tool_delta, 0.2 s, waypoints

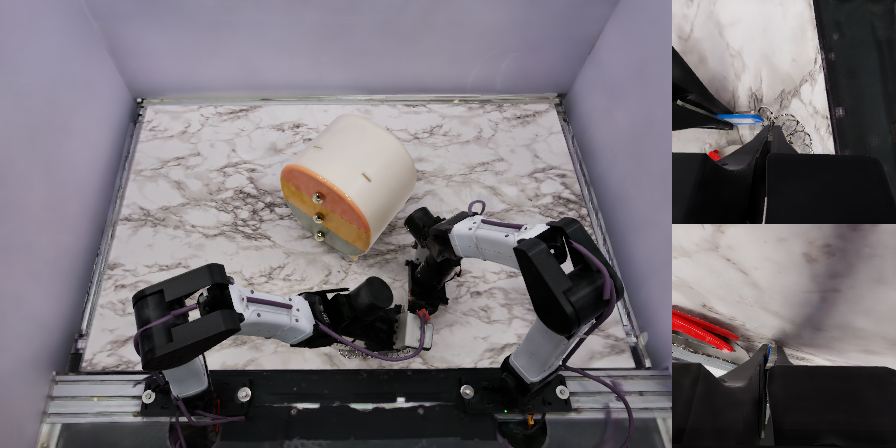R 152 951 315, -30 92 -25, 95 27 -15, 4. L 133 925 261, 82 58 -5, -14 11 -98, 3. Camera 965, 0 87 49, 100 0 0

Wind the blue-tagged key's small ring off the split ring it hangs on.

R501502499500498500496 L490502504500499500497
